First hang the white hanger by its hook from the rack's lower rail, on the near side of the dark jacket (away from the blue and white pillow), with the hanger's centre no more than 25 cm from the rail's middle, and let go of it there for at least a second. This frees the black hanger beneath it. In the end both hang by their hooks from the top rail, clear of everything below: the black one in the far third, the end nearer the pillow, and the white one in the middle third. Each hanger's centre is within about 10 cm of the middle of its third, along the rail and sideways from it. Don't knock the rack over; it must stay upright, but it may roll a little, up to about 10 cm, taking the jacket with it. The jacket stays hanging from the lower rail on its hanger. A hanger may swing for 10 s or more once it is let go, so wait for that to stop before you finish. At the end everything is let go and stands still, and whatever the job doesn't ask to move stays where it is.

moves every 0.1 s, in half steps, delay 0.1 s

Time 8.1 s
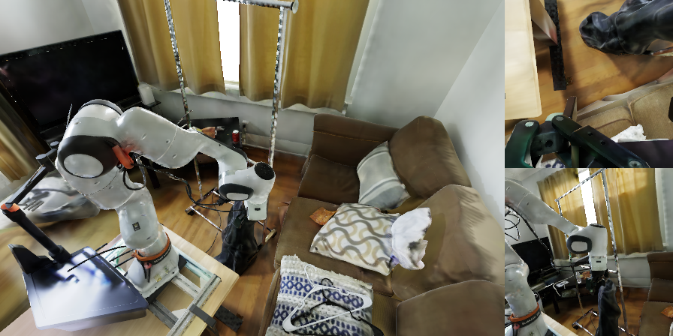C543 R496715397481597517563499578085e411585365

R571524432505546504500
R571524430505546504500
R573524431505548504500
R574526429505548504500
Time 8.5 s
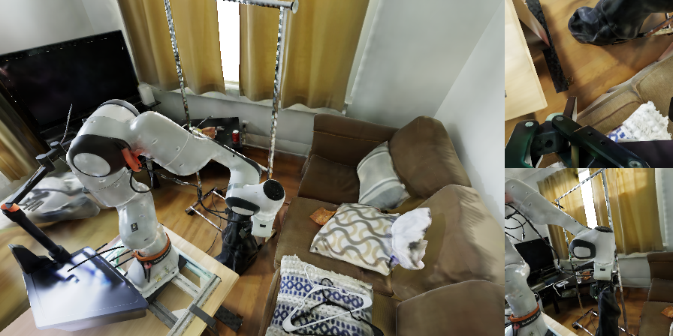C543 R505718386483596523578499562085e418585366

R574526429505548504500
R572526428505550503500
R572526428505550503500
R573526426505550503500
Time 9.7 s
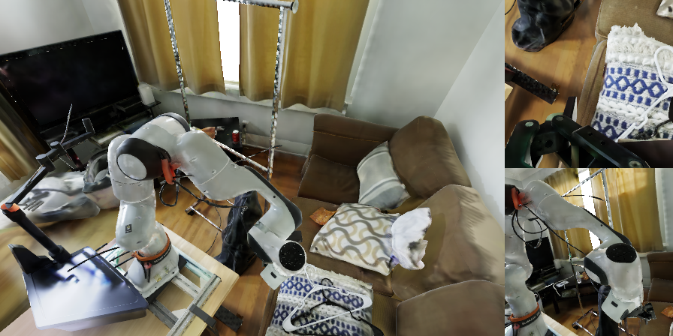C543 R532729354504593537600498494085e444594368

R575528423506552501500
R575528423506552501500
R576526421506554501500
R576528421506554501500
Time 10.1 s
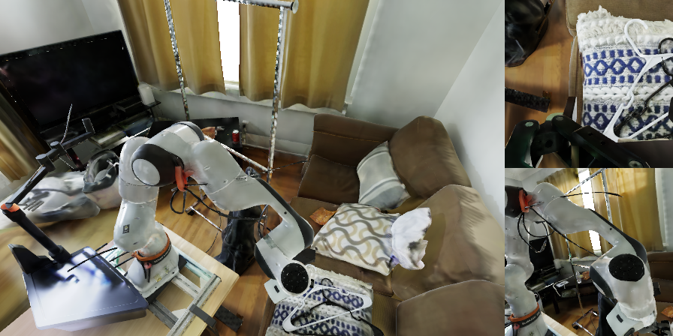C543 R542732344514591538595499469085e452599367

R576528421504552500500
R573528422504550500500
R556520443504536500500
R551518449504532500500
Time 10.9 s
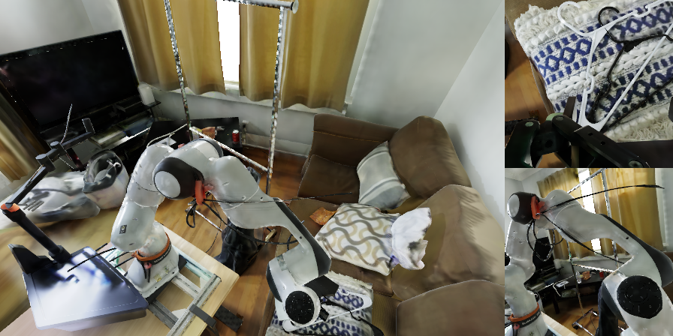C543 R556738327527590534577500436085e464608364

R533510474503518499500
R531508477503516499500
R527506480503514499500
R526506479504514497500
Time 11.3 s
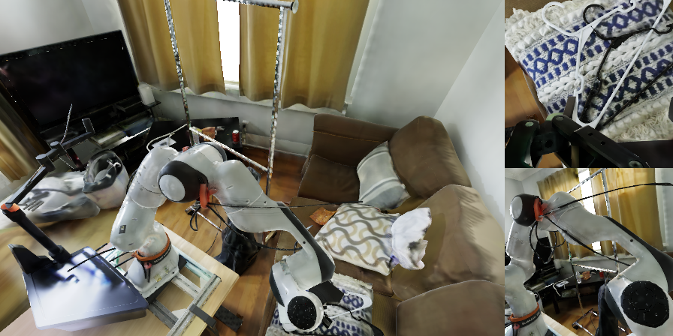C543 R559739323529590532572501431085e466610363

R526506479504514497500
R525506481504514497500
R520504485503512499500
R518504491503508499500
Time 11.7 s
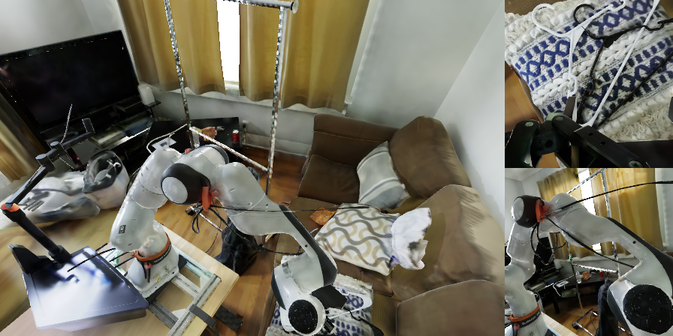C543 R561740321531590531569501428085e467612363

R515502496503506499500
R512500497504506497500
R511500496504506497500
R511500496504506497500
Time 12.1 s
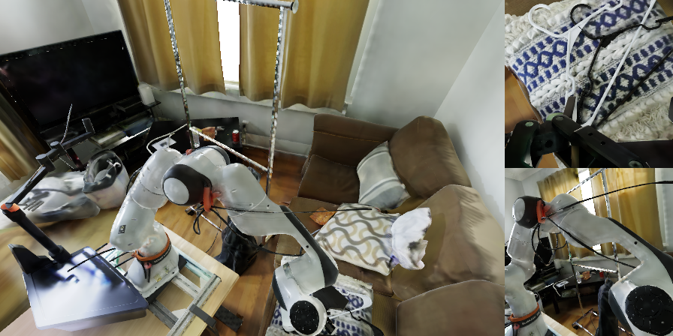C543 R561740320531590531568501427085e468612363

R508500497
R505500498
hold
hold
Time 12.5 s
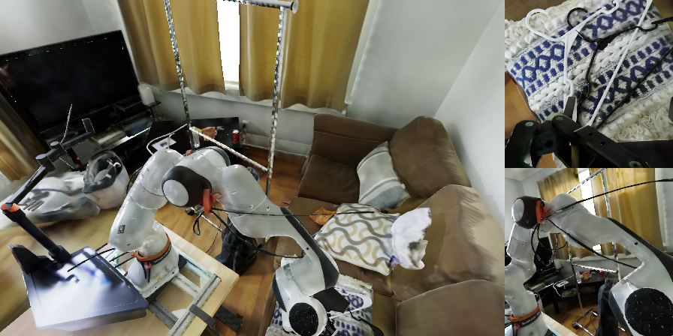C543 R562740320533589531566502425085e468612362

hold
hold
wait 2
R498518513501500498460
R499536524504500497460
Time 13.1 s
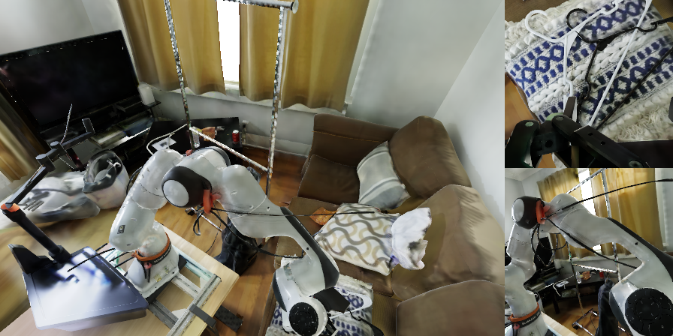C543 R563740320533589531566502425084e468613362

R497558539505500494460
R493574548506498492460
R489582550506496492468
R487582549506496492477
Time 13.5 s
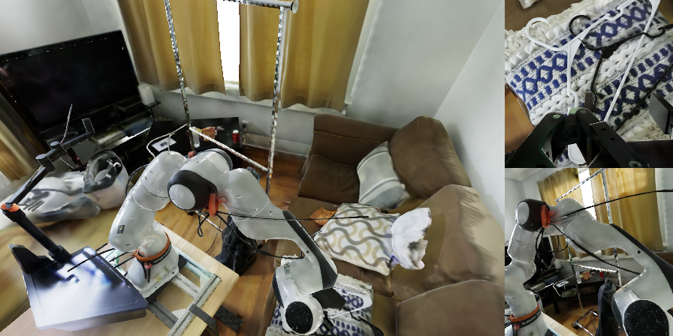C543 R564748326536587534565503424051e471616362

R487578549507496490487
R490574548507498490500
R490572548507498490500
R491570547505498489500
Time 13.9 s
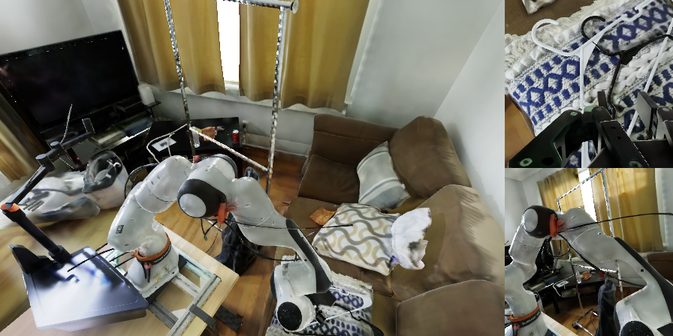C543 R563760334540583538564504423032e475621361

R493550532503496493500
R496544527502496492500
R499538521502496492500
R501534521502496492500
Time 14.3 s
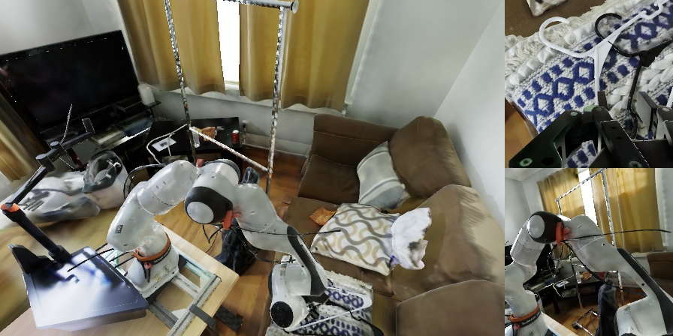C543 R562769341542581541564505423032e477626361

R501532516501496494500
R500528513501496494500
R502524510501496494500
R502520510501496494500
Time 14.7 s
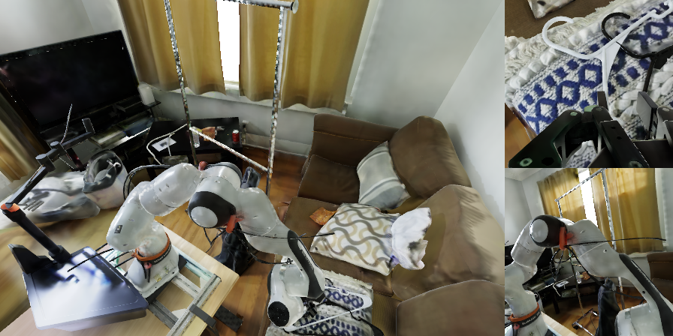C543 R562774344544579542564505423032e479629360

R501518507500496496500
R501516507500496496500
R500516509500496496500
R500514509499496493500
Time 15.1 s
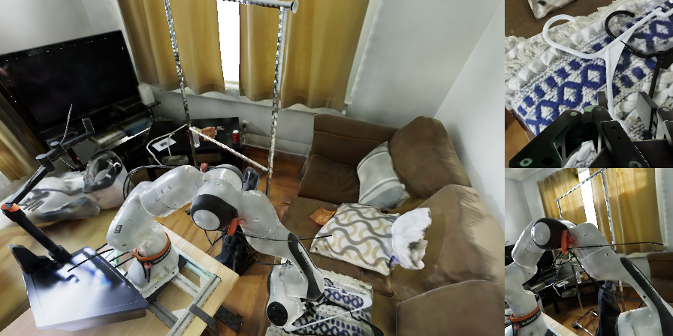C543 R562777345545578543564505423032e480631360

R500510504498496495500
R500504500
hold
hold
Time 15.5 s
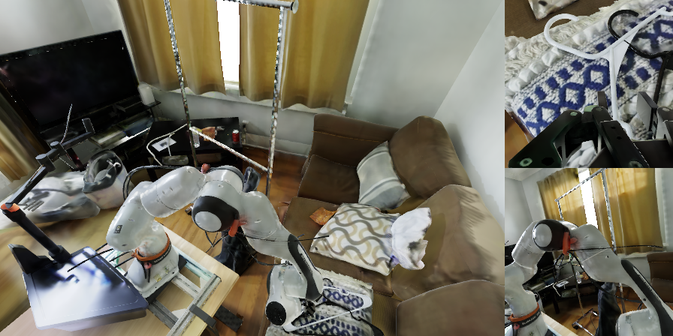C543 R562778347546578543564505423032e480632360

hold
hold
hold
hold
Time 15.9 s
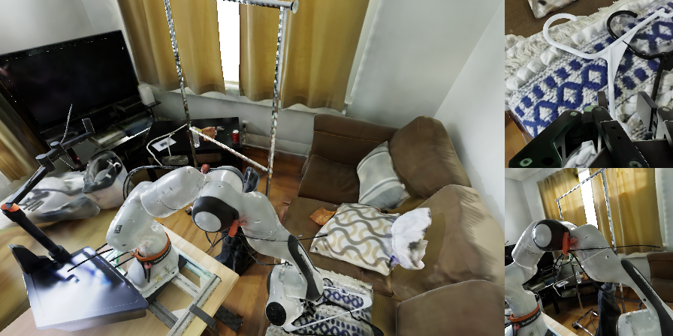C543 R562778346546578543565504424032e480632360

hold
hold
R504514506
R506530510
R512546512
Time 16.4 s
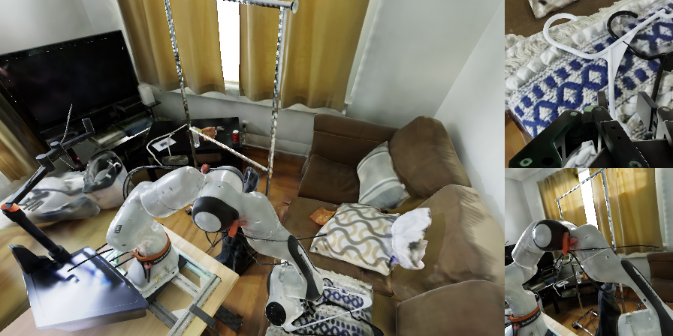C543 R562779346546578543565503424032e481632359

R516556512
R520560510500498500500
R521560508
R517544502
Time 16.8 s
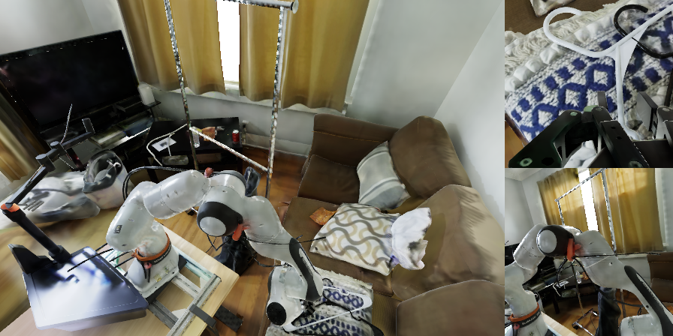C543 R563785349546577544566504425032e483637360

R514528498
R511514496
R509504495
R509502495
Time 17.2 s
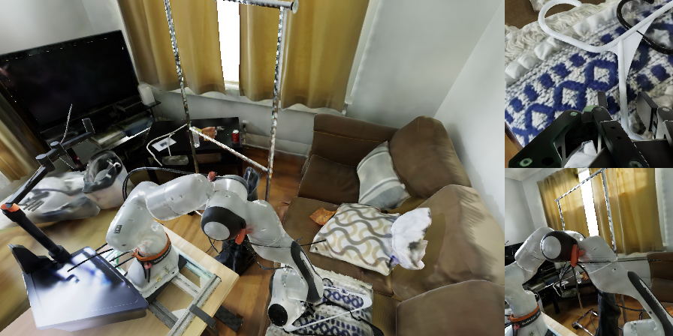C543 R564789350546577544566504425032e484642359

R506504496
R504504497499500502468
R501504498499500502468
R498504499499500502470
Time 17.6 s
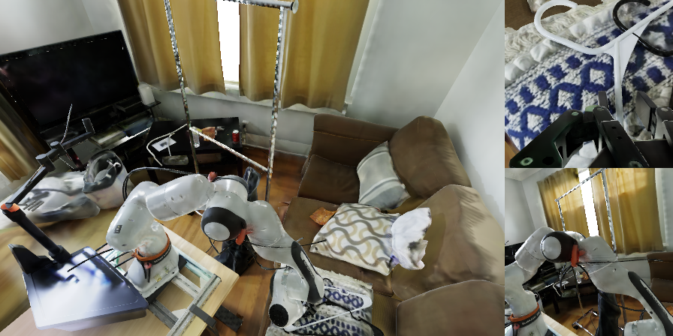C543 R565789349546577544566504425026e484642359

R499504497499500502479
R498502495499500502488
R499502493499500502494
R496504494499500502494
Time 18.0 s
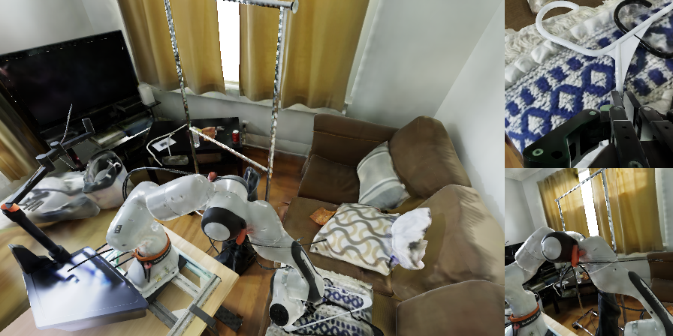C543 R566789350546577544566504425006e484642359

R497504496499500502494
R497502496
R496502498
R496502498
R496502498
R496486498
R496472500
R496448500
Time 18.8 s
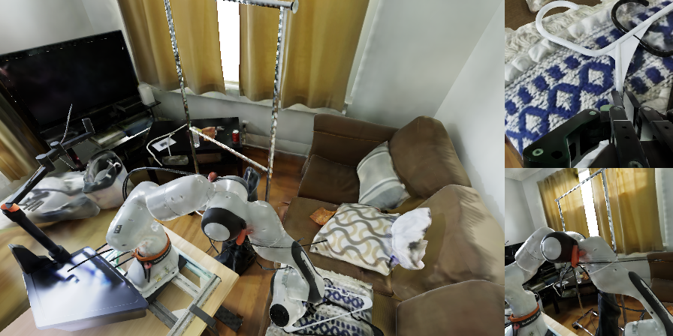C543 R566789349546577544566504425006e484642359

R496424503
R497410512
R493404519
R487422523
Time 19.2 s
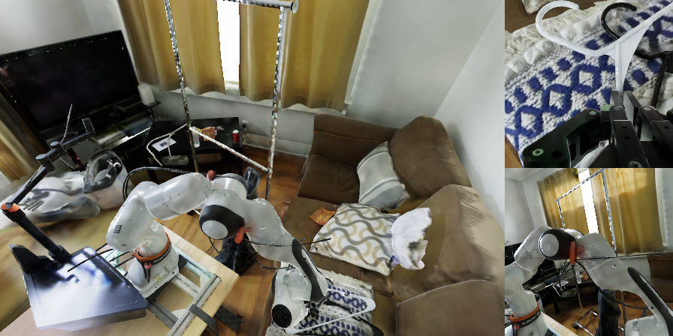C543 R567784346546578543566503425006e483639359

R483444525
R482462524
R480474524
R482476523
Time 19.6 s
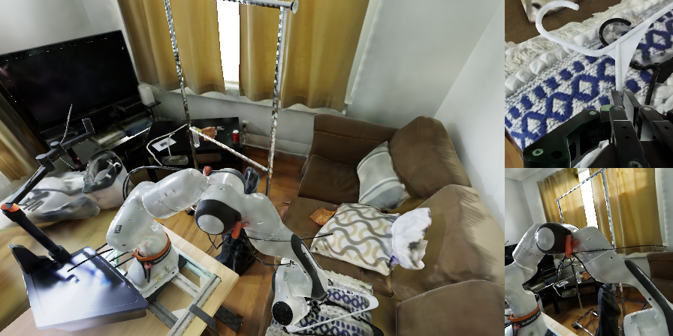C543 R567779346546578543565503424006e481634360

R485474522
R490474520
R493476514
R497484507
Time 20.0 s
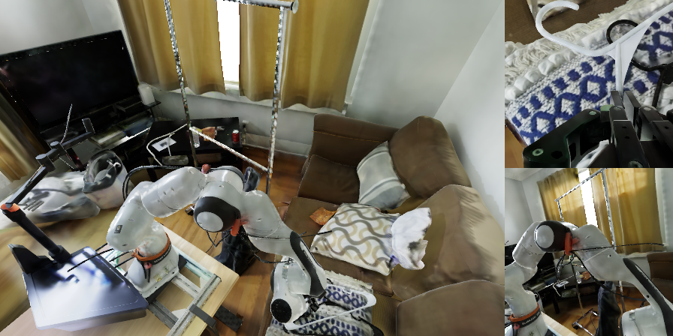C543 R566777349545578543566503425006e481632361

R499494502
hold
R501506498
R503506499
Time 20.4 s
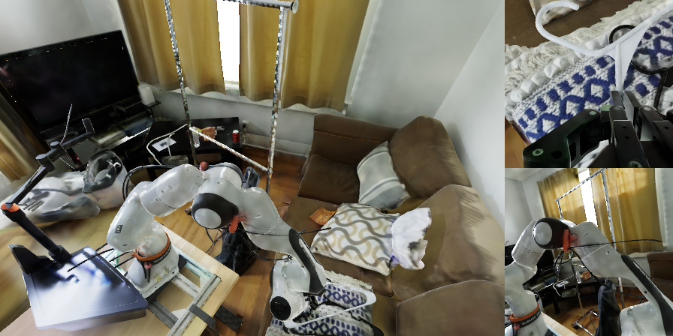C543 R565775349545578543566503425006e480630361

R504506500
R504506500
R504506500
R505506498
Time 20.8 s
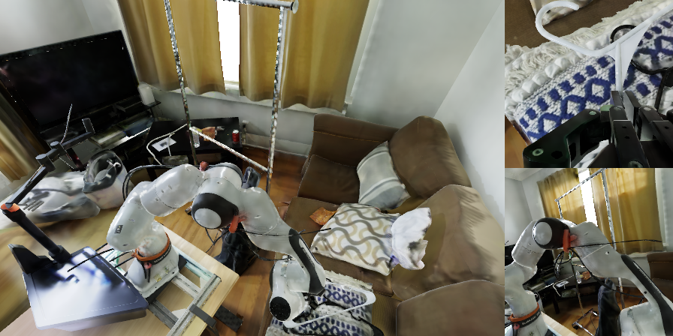C543 R565775350545578544566504425006e480630361

R505506498
R505506498
R506504496
R506504496
R506502496
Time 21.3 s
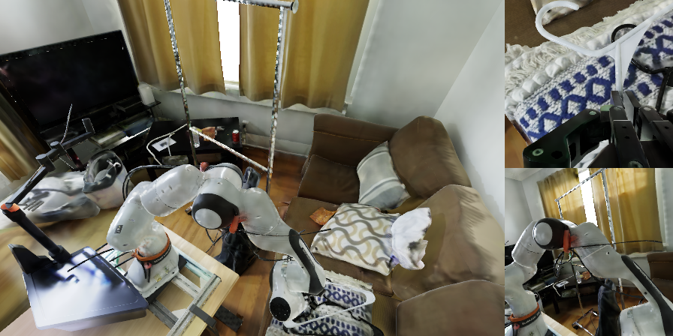C543 R565776350545578544566504425006e480631361

R505500498
hold
hold
hold
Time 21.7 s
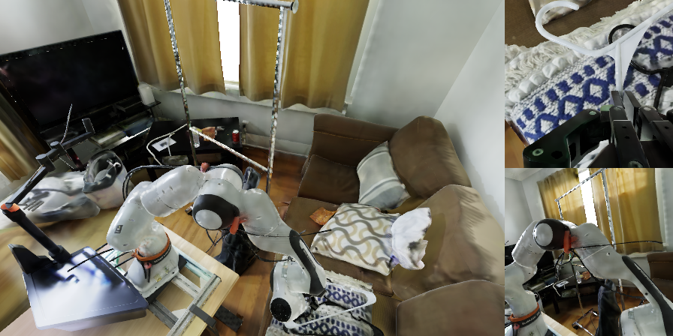C543 R565776349545578544566504425006e480631361

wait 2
R483488516501500503494
R469476532504498506494
R444454557506496512494
R419430581506492516494
R400406601506490520494
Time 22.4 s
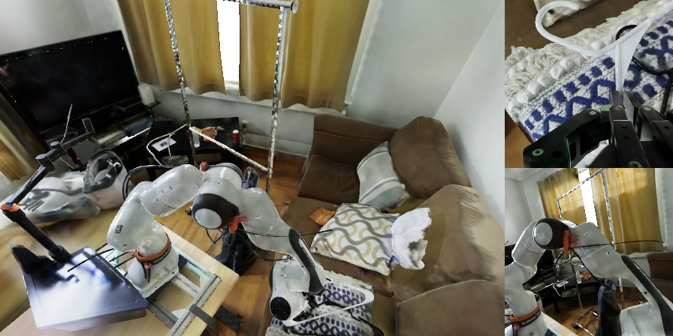C543 R563775352543578546566507426006e479629362

R416416582504492515494
R408410585503492517494
R397410586504492520494
R382404594505492522494
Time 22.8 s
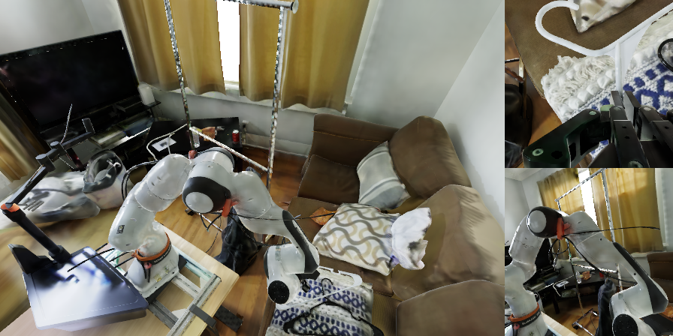C543 R554765365535579550569515429006e473619366

R405422572503494517494
R403416578503494517494
R397412581503492517494
R385406591504492520494
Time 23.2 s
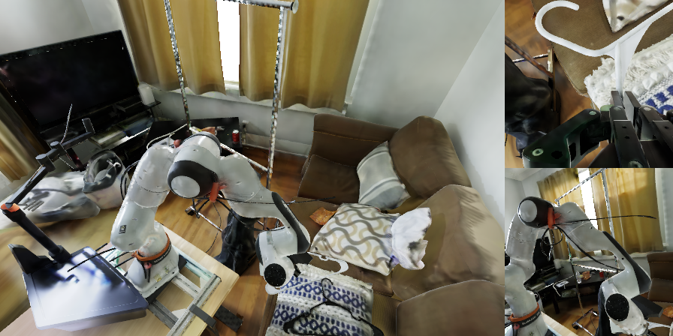C543 R543756376526580554569523432006e464608370

R380396602506490520494
R405416577504494515494
R404414576504494515494
R398414578506492516494
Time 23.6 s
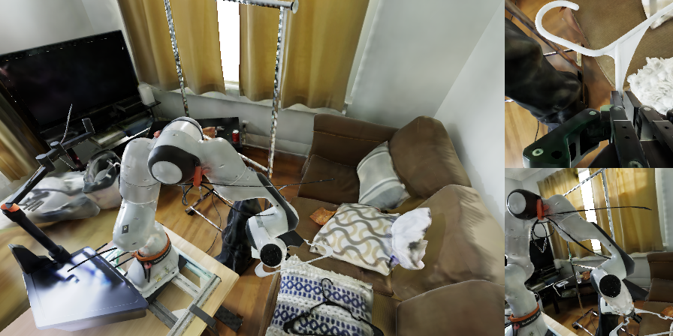C543 R531745389516581557569532435006e453599373

R388406590506490520494
R382398598507490521494
R409418574505494513494
R407418573505494513494
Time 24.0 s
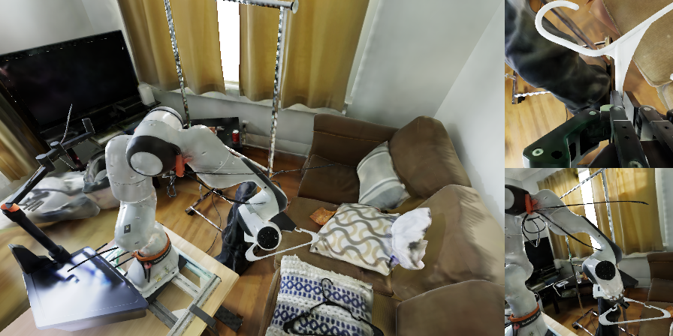C543 R517733403503580560568542440006e439592373

R402416575504494515494
R392410586507492519494
R385402596507490519494
R383398599507490519494
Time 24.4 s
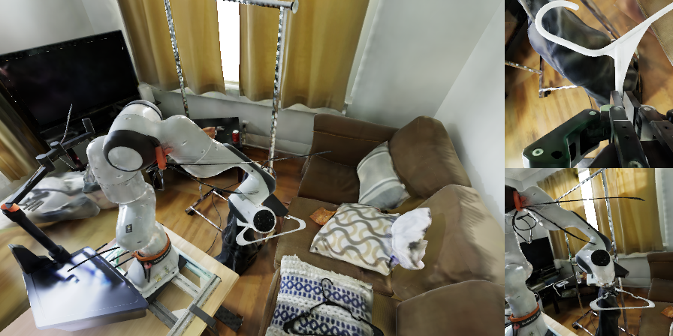C543 R507725414495578563566550444006e428588373

R383398597505490518494
R383400595505490518494
R384402593504490520494
R385404591502490519494
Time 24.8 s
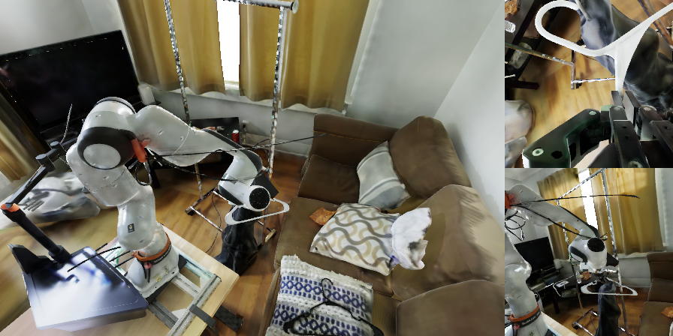C543 R492711430482574565563559450006e415585371

R387406592502488519494
R388406590499488520494
R390408591499486520494
R394408591498484519494
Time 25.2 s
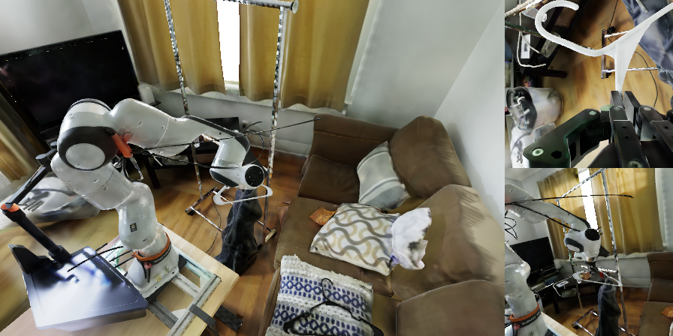C543 R477698445470569565558568455006e404585368

R399406594495482520494
R412412591493480519494
R420418588490478517494
R433432579488478516494
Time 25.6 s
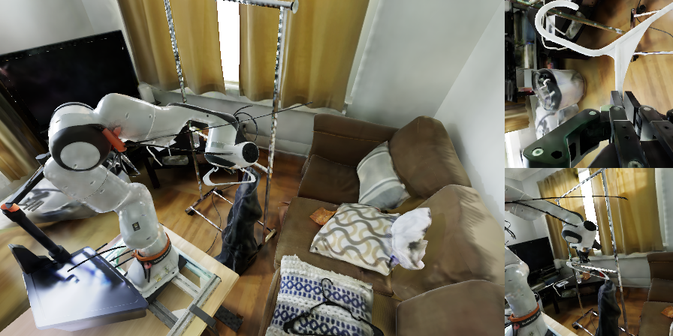C543 R462685459456566561554573459006e399585367

R440444573485476517494
R447466574490480517494
R449484578491484518494
R450504580497490516494
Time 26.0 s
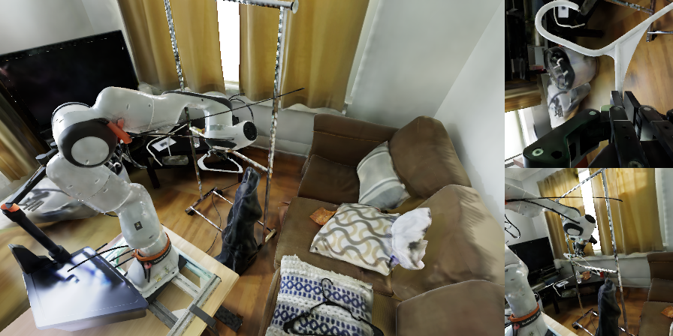C543 R452677470445565552552575461006e401585369

R447514583500496518494
R445522587507504517494
R447526588510508516494
R449534587514514513494
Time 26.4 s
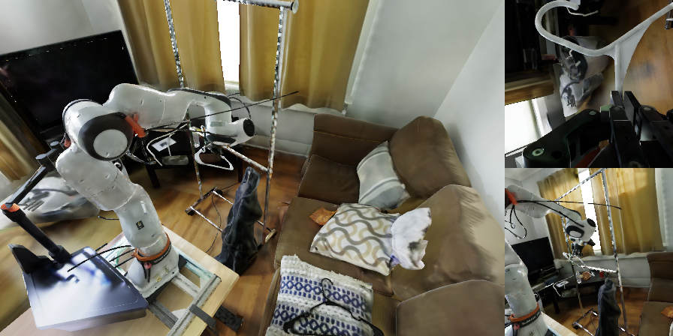C543 R443679480437560549546580461006e407585374

R451540583514516511494
R449548578517518510494
R450552571518518509494
R451556570518520509494
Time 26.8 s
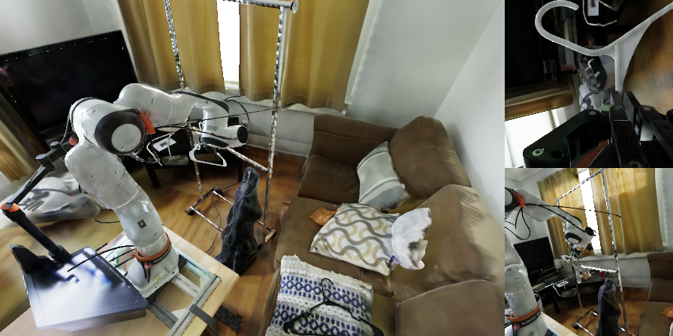C543 R436684492436552557537586463006e411585379

R453560566519520507494
R453562566519522507494
R454564564519522507494
R454566562517524506494
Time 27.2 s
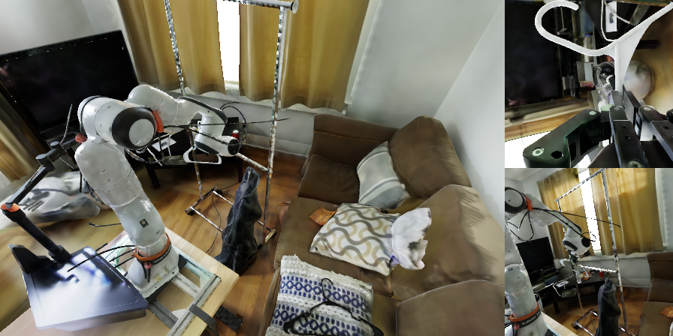C543 R428691502439541568527591468006e415586384

R455568561517524506494
R455570561516524503494
R454570560516524503494
R454572560515524505494
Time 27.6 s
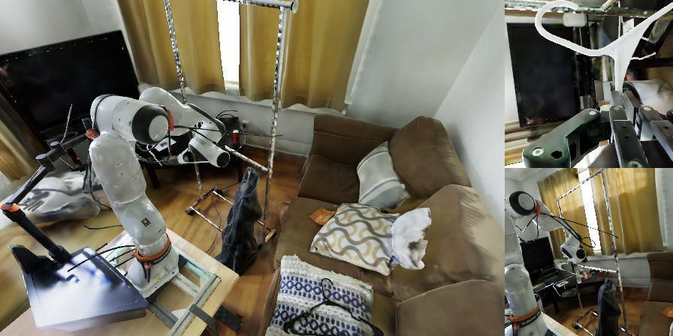C543 R421699512445531578517595475006e420589392

R454572562515522505494
R455572565513522504494
R456570568515522505494
R454570569517522506494
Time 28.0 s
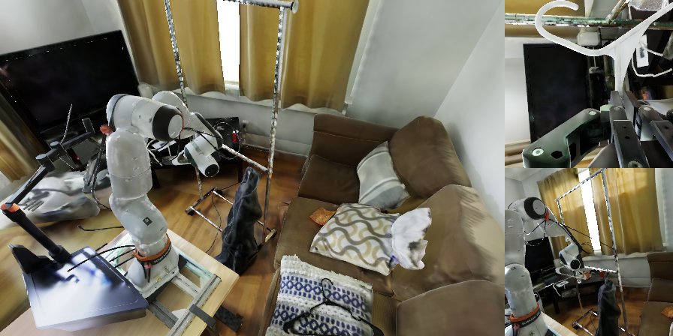C543 R414708520454521586510598481006e426594402

R455570567517522506494
R467556551510516503494
R469554545508514502494
R474544541508514502494
